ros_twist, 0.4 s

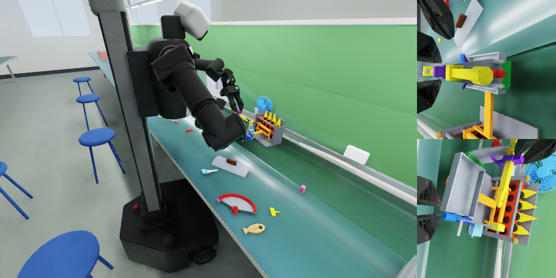R 323 -68 120, 80 25 -54, 36 -93 10, 10. L 398 75 190, 9 -71 -69, 99 14 -1, 22. Camera -78 -940 647, 23 83 -51, 96 -27 0

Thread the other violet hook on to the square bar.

right_twist: {linear: {x: 0.000, y: 0.000, z: 0.000}, angular: {x: 0.00, y: 0.00, z: 0.00}}
right_gripper: {position: 0.011}
left_twist: {linear: {x: -0.004, y: 0.043, z: 0.041}, angular: {x: 0.00, y: 0.00, z: 0.00}}
left_gripper: {position: 0.022}
